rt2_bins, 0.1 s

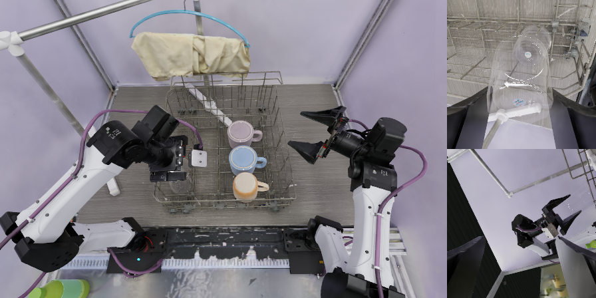R 225 -201 367, 60 79 -8, -38 19 -91, 88. L 186 160 249, 24 -30 -92, -97 0 -26, 69. Camera -112 -6 856, 50 1 -87, -1 -100 -1

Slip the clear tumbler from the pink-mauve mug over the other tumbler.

0 128 128 128 128 128 128 0 128 128 128 129 128 128 177
